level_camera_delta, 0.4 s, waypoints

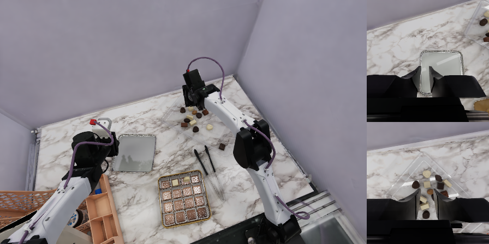R 39 677 540, -14 73 67, 98 1 20, 36. L -300 660 308, 1 53 85, 100 0 -1, 26. Camera 756, 0 85 52, 100 1 0

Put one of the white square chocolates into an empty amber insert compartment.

R497536509498500499499 L500500500500500500501
